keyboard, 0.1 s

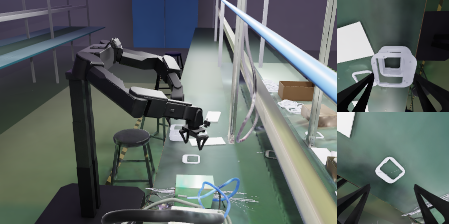R 122 724 1519, 0 100 0, 63 0 -77, 99. L 55 738 1793, 3 100 -3, -99 3 11, 86. Camera 809, 0 34 94, 100 0 0

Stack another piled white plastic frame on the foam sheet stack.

L> f2 x7
